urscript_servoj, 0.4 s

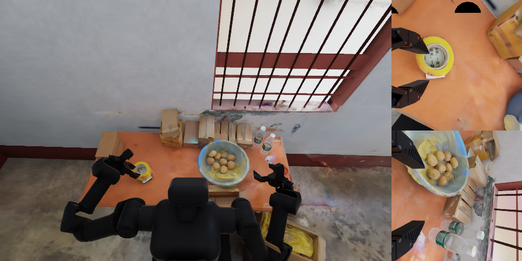R joints 27 -21 -49 -134 -10 52 63, 374 -433 175, 74 35 -58, 41 -91 -3, 108. L joints 17 64 19 -130 5 65 -71, 360 358 129, 21 -30 -93, -80 -60 1, 61. Camera -191 -43 1388, 57 1 -82, 1 -100 -1
servoj([0.4677, -0.3654, -0.8497, -2.3412, -0.1774, 0.9096, 1.0911]) # right
rq_move(0) # right
servoj([0.3005, 1.1089, 0.3337, -2.2683, 0.0936, 1.1416, -1.2339]) # left
rq_move(110) # left

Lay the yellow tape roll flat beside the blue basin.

servoj([0.2640, 1.1327, 0.2660, -2.2860, 0.1002, 1.1721, -1.2169]) # left
rq_move(111) # left
